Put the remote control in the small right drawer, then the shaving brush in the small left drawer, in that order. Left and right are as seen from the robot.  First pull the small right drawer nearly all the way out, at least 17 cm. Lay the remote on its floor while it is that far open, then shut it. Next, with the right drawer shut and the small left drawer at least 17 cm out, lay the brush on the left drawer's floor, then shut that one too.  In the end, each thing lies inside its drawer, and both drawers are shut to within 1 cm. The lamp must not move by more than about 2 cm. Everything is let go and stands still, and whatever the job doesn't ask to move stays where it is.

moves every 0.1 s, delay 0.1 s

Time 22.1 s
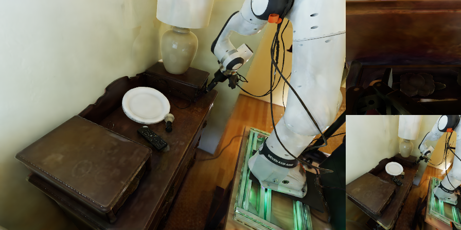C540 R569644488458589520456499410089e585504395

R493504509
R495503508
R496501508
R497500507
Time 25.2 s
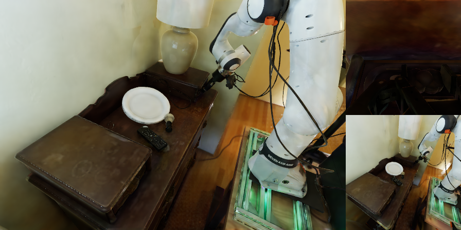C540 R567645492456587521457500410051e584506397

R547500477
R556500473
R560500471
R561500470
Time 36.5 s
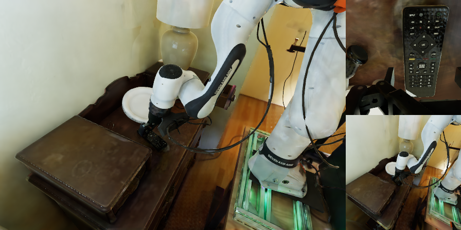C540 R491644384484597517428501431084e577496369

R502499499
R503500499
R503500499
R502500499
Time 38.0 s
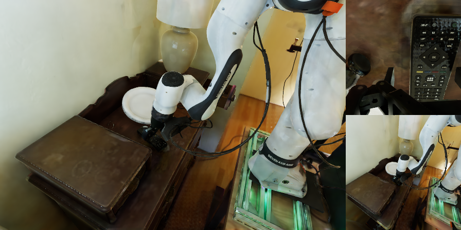C540 R493651385485597518430502429084e572499371

R487516499
R488510499499501502460
R490508499499501502460
R491507499499501502460
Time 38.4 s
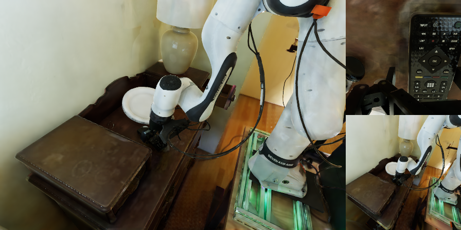C540 R492654385485597518430502429076e569501372

R492508500499501502460
R494508500499501501460
R496508500498501500460
R497508499498501500460
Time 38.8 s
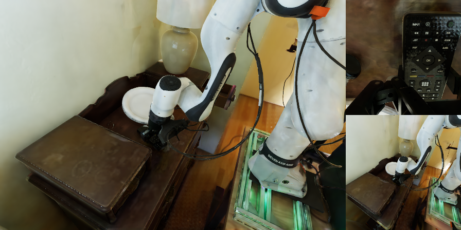C540 R490653385483597518429501429057e569502372

R499508498498501500460
R500508498
R501508498
R501508498
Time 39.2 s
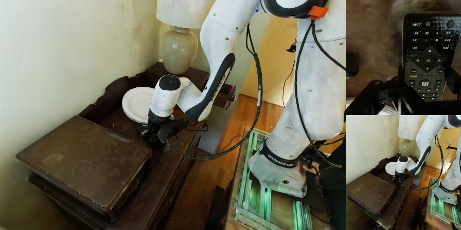C540 R490653386482597518429500429057e568502373

R501508498
R505496496
R508483494
R514462493
R520442494
R528424504501498499490
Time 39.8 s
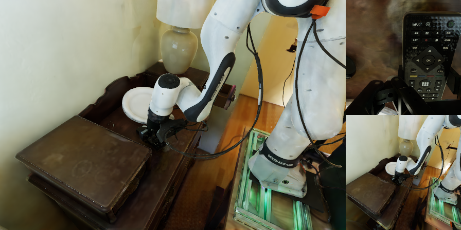C540 R489652384483597515428498431057e571501372

R529434509504497498490
R536433516505497498490
R542444520505497497490
R545450524504496497490
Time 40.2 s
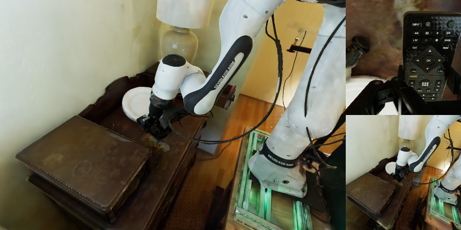C540 R491635386481597513429496430057e583492365

R548460530504496497490
R550468533504496498490
R550474534503496498490
R550479535503496498490
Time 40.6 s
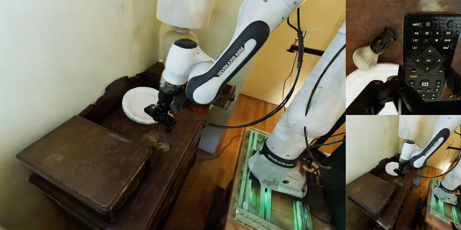C540 R500626394482597514431498428057e594488357

R549481534502496499490
R548482532502497499490
R547483531501497499490
R545483530501496499490
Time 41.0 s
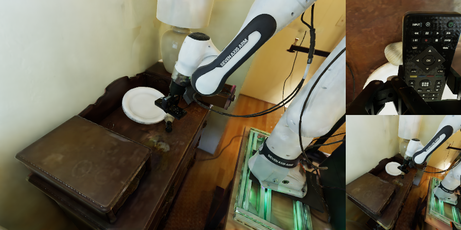C540 R511623406482597515432499427057e600486355

R544483528501496499490
R543484527501496500490
R543484527500496500490
R543484526500496500490
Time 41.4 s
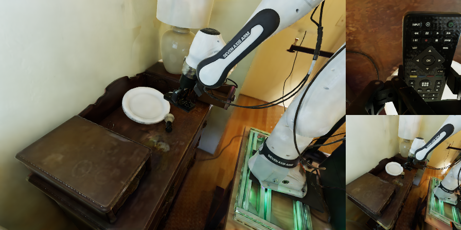C540 R521621418482597516434500425057e605486354

R542485526500496500490
R542485525500495500490
R541486524499495500490
R541486524499495500490
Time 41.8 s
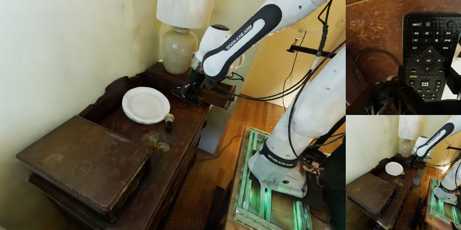C540 R532620428483597516436501424057e608486355

R540487524499495500490
R538487525499495500490
R536487525498495500490
R535487526498494501490
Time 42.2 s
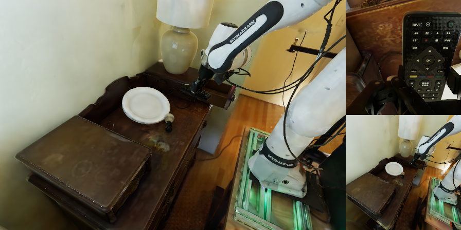C540 R544619438484598515438502422057e611485356

R534487527498494501490
R534489527498494501490
R533491528498494500490
R532492528498494500490
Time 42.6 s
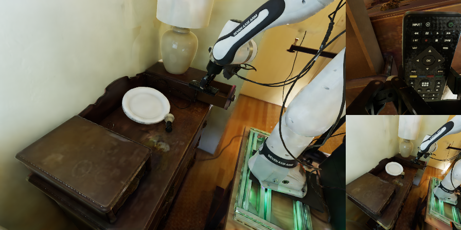C540 R555617448484598514441502419057e613486358

R531494529498494500490
R531495529497494500490
R531495529497494500490
R531496530497493500490
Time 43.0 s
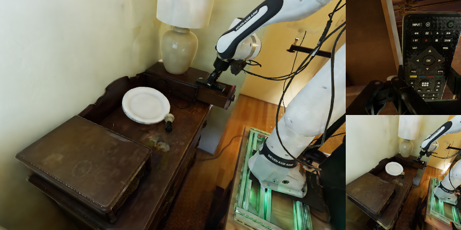C540 R566617457485598513444502417057e612486362

R531496530497493501490
R530496530497493501490
R529496529497493501490
R525496527498493501490
